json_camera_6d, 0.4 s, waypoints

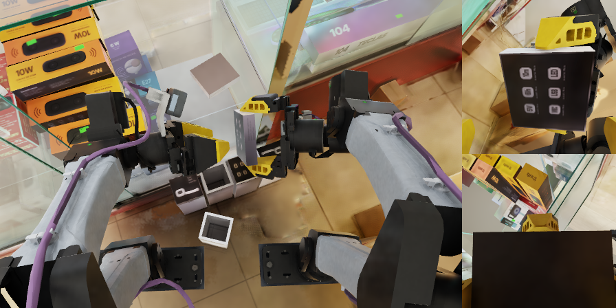R 31 -33 577, -94 -2 34, 7 96 27, 87. L -30 -26 567, 94 -18 28, 32 26 -91, 93. Camera 1156, 2 -33 -94
{"right": {"position": [0.031, -0.033, 0.577], "rotation": [0.335, -0.276, 0.901, 0.075, 0.961, 0.267], "gripper": 0.087}, "left": {"position": [-0.030, -0.026, 0.567], "rotation": [-0.086, -0.949, -0.302, 0.321, 0.261, -0.910], "gripper": 0.093}}

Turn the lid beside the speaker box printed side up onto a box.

{"right": {"position": [0.032, -0.033, 0.576], "rotation": [0.336, -0.282, 0.899, 0.075, 0.959, 0.273], "gripper": 0.062}, "left": {"position": [0.007, -0.031, 0.574], "rotation": [0.032, -0.968, -0.248, 0.225, 0.249, -0.942], "gripper": 0.093}}
